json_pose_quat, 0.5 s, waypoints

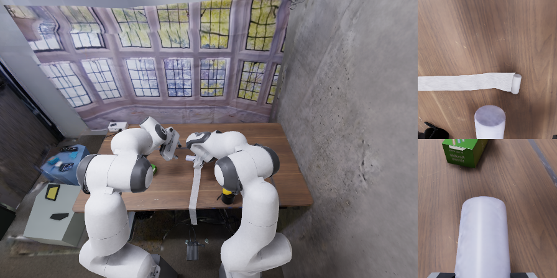R 562 -21 152, 9 52 -85, 99 -17 0, 31. L 580 86 208, -10 -54 -84, 98 -18 0, 78. Camera -127 -64 1117, 66 -4 -75, -5 -100 1
{"right": {"position": [0.562, -0.021, 0.152], "rotation": [0.177, -0.736, -0.618, -0.210], "gripper": 0.031}, "left": {"position": [0.580, 0.086, 0.208], "rotation": [0.181, 0.737, 0.613, -0.220], "gripper": 0.078}}

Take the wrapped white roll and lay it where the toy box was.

{"right": {"rotation": [0.177, -0.736, -0.619, -0.210], "gripper": 0.028}, "left": {"position": [0.569, 0.025, 0.152], "rotation": [0.175, 0.735, 0.620, -0.210]}}
